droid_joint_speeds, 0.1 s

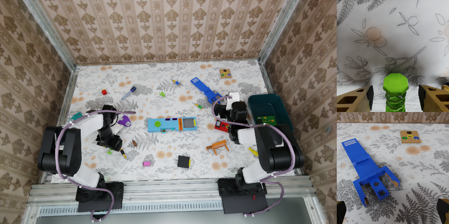R joints 2 89 22 42 3 1, 383 -286 89, 90 0 -43, 1 -100 2, 93. L joints -12 91 45 -52 -2 11, 202 278 18, -14 5 -99, -33 -94 0, 47. Camera -138 -9 939, 49 1 -87, -3 -100 -2

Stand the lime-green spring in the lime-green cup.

[0.00, 0.00, 0.00, 0.00, 0.00, 0.00, 0.00, 0.01, -0.01, -0.02, 0.01, 0.00, 0.03, 0.50]
